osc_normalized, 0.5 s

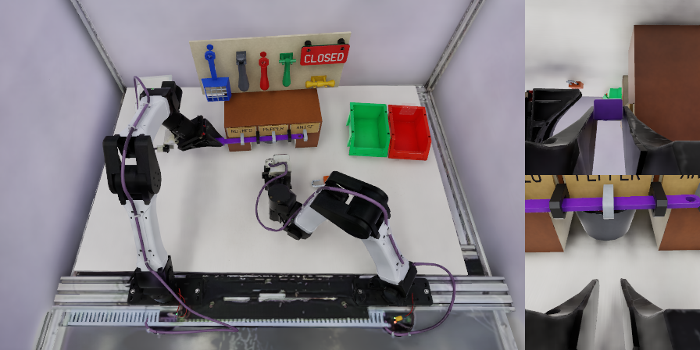R 365 3 68, 100 5 -5, 5 -100 0, 22. L 431 184 104, 1 -51 -86, 100 6 -2, 22. Camera -166 14 957, 49 3 -87, 1 -100 -3

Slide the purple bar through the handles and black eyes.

[0.000, 0.000, 0.000, 0.000, 0.000, 0.000, 0.51, 0.005, -0.035, 0.001, 0.000, 0.000, 0.000, 0.82]
